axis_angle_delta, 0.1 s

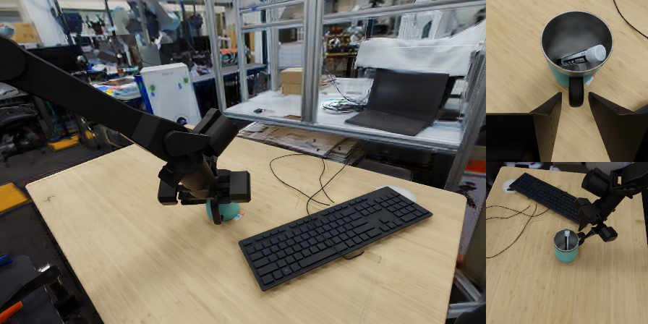R 500 11 99, 46 32 -83, 57 -82 0, 34. Camera 212 -351 430, 66 59 -47, 63 -77 -9

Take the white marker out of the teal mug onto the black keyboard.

position: -0.6 -0.2 2.4; rotation: -0.92 0.00 0.39 3.0; gripper: 3.4
